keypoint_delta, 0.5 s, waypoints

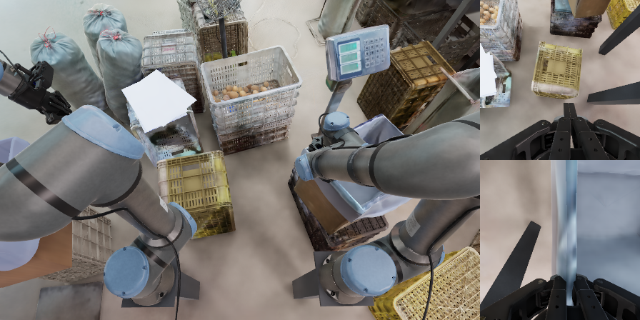R 340 999 430, 17 95 -26, 83 0 56, 5. L -509 680 504, 45 89 1, 30 -14 -94, 1. Camera 1733, -2 88 47, 100 2 0

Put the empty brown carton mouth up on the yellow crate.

R386437364537500524513500532 L500500500498500504501499496
